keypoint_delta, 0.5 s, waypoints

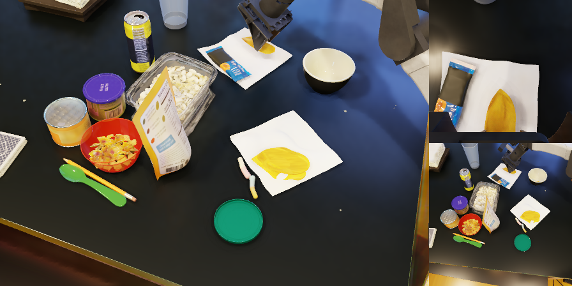R 119 667 879, -39 86 32, 65 1 76, 42. Camera 712, 0 76 65, 100 0 0

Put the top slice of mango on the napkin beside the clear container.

R496517506503498515492497498
